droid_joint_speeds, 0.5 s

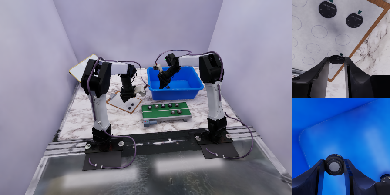R joints 21 121 96 -41 -34 -37, 409 -64 73, 10 64 -76, 92 -35 -17, 28. L joints -25 101 73 -59 6 73, 295 192 64, -1 -11 -99, -99 14 0, 22. Camera -386 112 710, 73 -6 -68, -8 -100 0

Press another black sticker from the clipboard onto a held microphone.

[-0.12, -0.18, -0.23, 0.35, -0.38, 0.71, 0.84, 0.20, -0.09, 0.15, -0.15, 0.56, 0.10, 0.87]
